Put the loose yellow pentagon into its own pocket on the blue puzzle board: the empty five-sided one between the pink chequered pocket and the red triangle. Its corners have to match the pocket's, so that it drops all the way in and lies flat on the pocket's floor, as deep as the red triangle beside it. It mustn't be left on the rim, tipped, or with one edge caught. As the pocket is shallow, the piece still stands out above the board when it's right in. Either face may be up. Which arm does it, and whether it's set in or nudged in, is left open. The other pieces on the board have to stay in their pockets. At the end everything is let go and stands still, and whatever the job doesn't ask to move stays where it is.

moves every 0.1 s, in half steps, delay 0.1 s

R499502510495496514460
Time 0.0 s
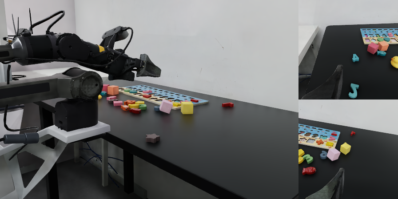C513 R502530441575535556564482425101 L397529551579537549553501415101

R497504521490492526460
R496500531488488535460
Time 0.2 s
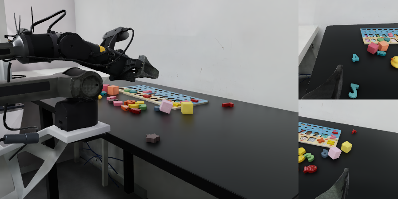C513 R502532442573539556566484426077 L397529551579537549553501415101

R495496539488488537475
R496500547487490539488
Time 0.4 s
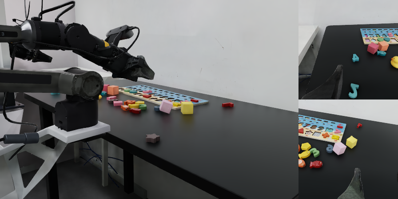C513 R501533445566549557570487430051 L397529551579537549553501415101

R494502551485490540500
R493504561485492540500
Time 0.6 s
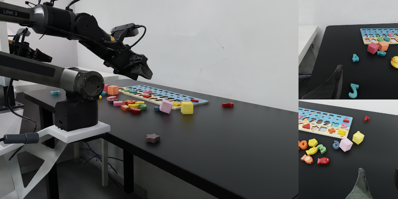C513 R500533448558558557574493433044 L397529551579537549553501415101

R492506568484496539500
R494510575481500534500
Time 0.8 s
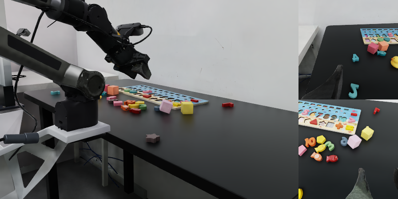C513 R498535454548567556577500436044 L397529551579537549553501415101

R496514580479504532500
R499510564483506522500
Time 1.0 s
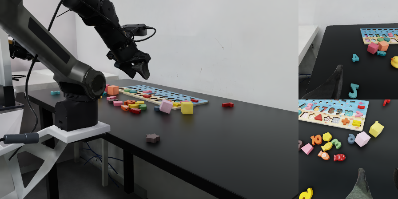C513 R497536460540575552577504436044 L397529551579537549553501415101

R499512564484510518500
R497518570484512515500
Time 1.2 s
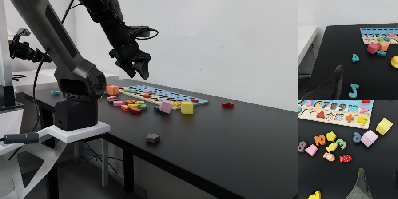C513 R496537465535580548575506435044 L397529551579537549553501415101

R498518568485514514500
R500520572488518511500
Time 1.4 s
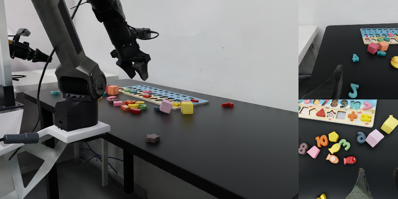C513 R495539471532585543573507432044 L397529551579537549553501415101

R498526574488520508500
R498524571489520506500
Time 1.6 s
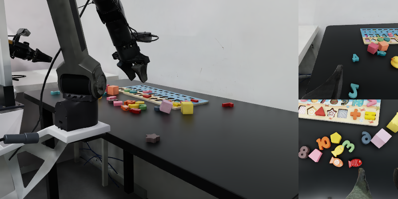C513 R494542476531587538570506429044 L397529551579537549553501415101

R500528569492524503500
R500532572492526500500
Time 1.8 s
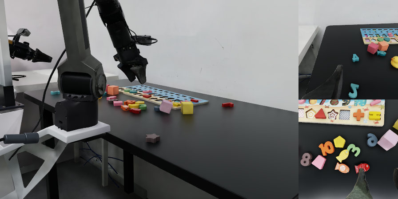C513 R494544482531589533565506424044 L397529551579537549553501415101

R501532565494526497500
R501536565496526496500
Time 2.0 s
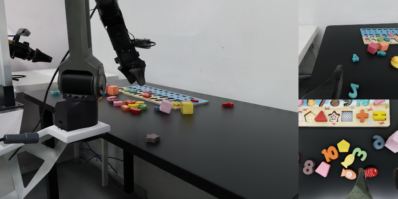C513 R493547488532590529560504420044 L397529551579537549553501415101

R502538564497528495500
R503536559498526493500
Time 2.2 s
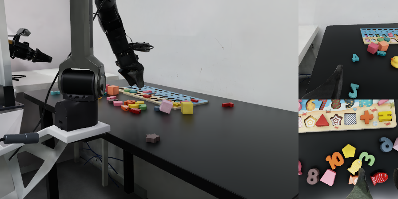C513 R492551493535590526554504416044 L397529551579537549553501415101

R505524539498518493500
R506522529498516493500
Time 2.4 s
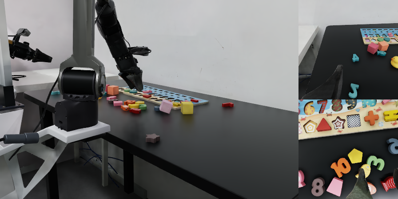C513 R492554498537590523548503412044 L397529551579537549553501415101

R506522527500514492500
R504522525501514493500
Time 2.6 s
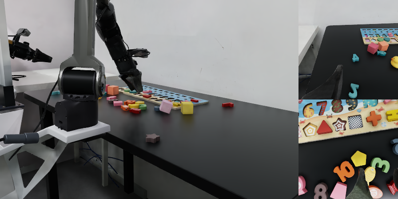C513 R492556500539589522545502411044 L397529551579537549553501415101

R504518522501512493500
R507514519500510494500
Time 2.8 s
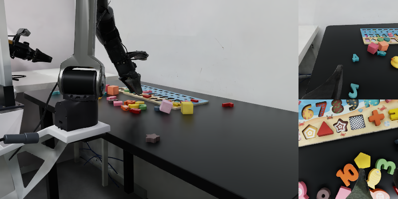C513 R492558502541589521542502409044 L397529551579537549553501415101

R507512517500510494500
R506510514500508494500
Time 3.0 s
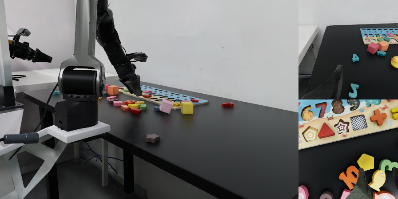C513 R492559503542589520540502408044 L397529551579537549553501415101

R506510514500508494500
R506510514500508494500
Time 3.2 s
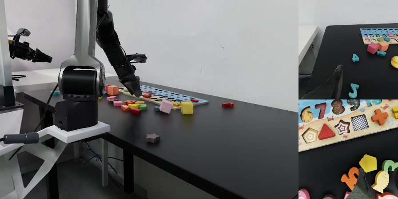C513 R492560504543588519537502407044 L397529551579537549553501415101

R506508511498506496500
R507504507498504496500
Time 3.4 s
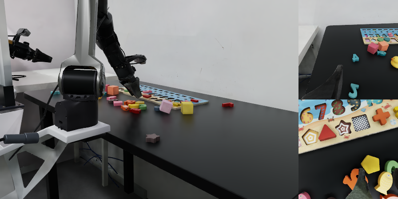C513 R492561505544588519535502407044 L397529551579537549553501415101

R507500504
R507498501
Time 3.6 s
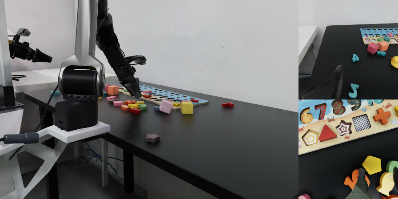C513 R492562506544588518535502406044 L397529551579537549553501415101

R507498501
R507498501
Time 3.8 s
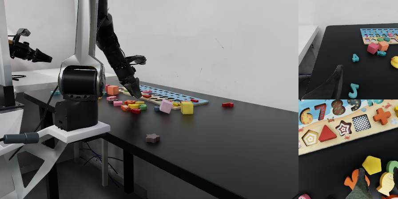C513 R492562506544588518534502406044 L397529551579537549553501415101

R504500501
hold
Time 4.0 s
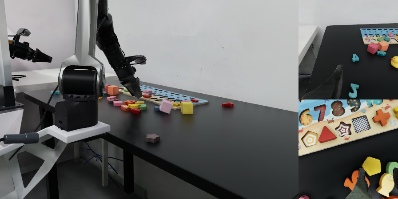C513 R492561506545588518534502406044 L397529551579537549553501415101

hold
hold
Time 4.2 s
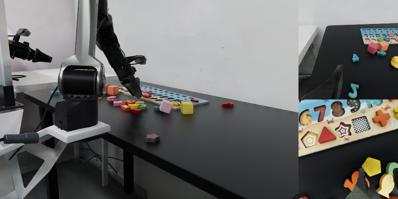C513 R492562506545587518534501406044 L397529551579537549553501415101

hold
R503512503
R506522505
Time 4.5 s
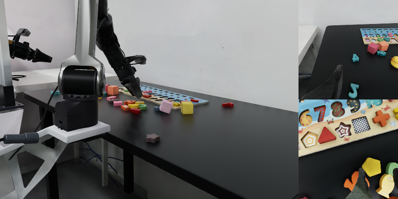C513 R492562506546587517534501406044 L397529551579537549553501415101

R507526507500498500500
R506524508
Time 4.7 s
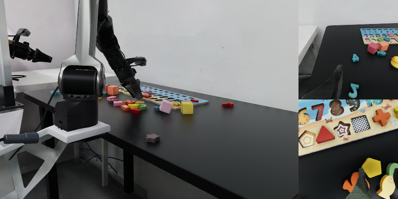C513 R493564506546587516534500406044 L397529551579537549553501415101

R506522508
R507520507
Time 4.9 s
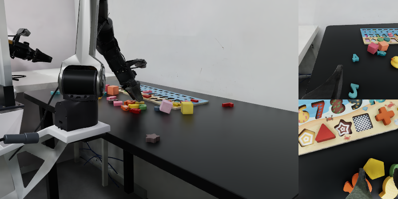C513 R493565506546587517535499406044 L397529551579537549553501415101

R507520504
R507520504
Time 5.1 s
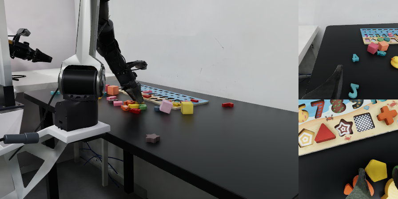C513 R494567507546587517535500406044 L397529551579537549553501415101

R507518504
R504512501
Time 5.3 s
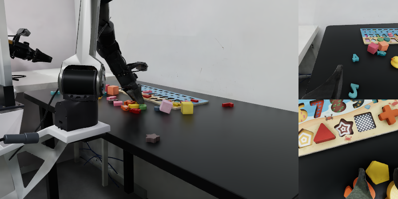C513 R494568507546587517535500406044 L397529551579537549553501415101

R503508500
R501506501
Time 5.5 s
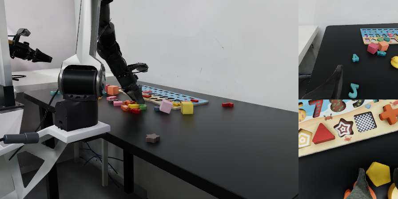C513 R494569507546587517535500406044 L397529551579537549553501415101

R501506499
R501504499
R501504499
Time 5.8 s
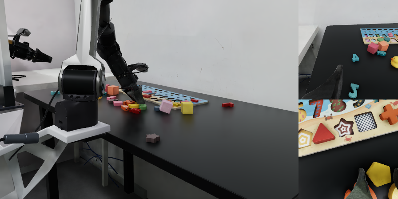C513 R494569508546587518535500406044 L397529551579537549553501415101

R501504499
R500504497
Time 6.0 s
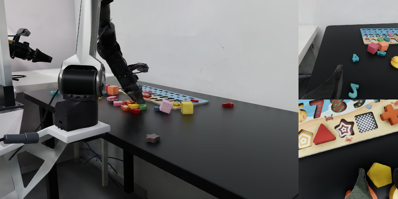C513 R495569508546587518535501406044 L397529551579537549553501415101

R500504497
R500502497
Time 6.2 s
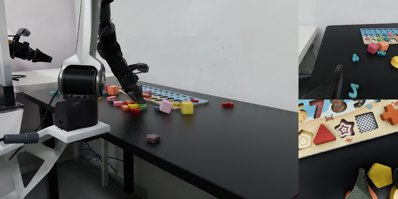C513 R495569508546587518535501406044 L397529551579537549553501415101

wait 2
R500502497500498500495
R500500497500500500495
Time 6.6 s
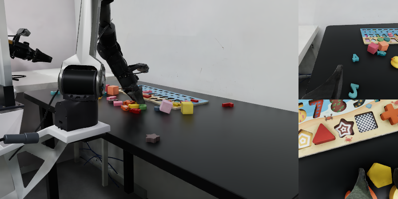C513 R495569508545587518535501406043 L397529551579537549553501415101

R500500500500500500492
R500498503500500500492
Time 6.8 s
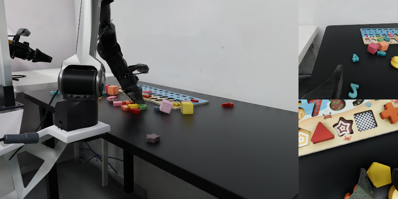C513 R494570507545587518536501407038 L397529551579537549553501415101

R500498503500500500492
R500498503500500500492
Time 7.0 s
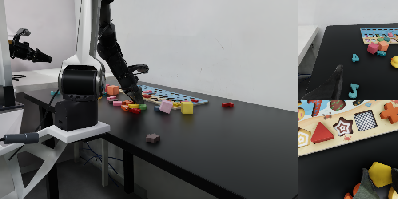C513 R494570507545587518536501407033 L397529551579537549553501415101

R500498503500500500495
R500498503500500500495
